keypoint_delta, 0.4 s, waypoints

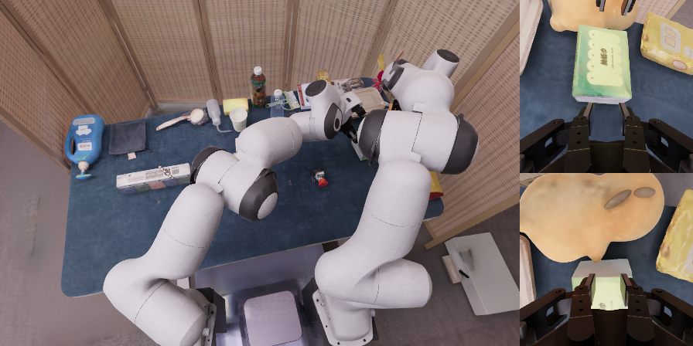R 506 981 705, -9 99 -4, 33 0 -94, 30. L 336 982 657, 56 83 2, 34 -21 -92, 30. Camera 1101, -2 89 46, 100 2 0

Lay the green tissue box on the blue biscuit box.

R502492509505500498503500507 L496499498501498496499500504
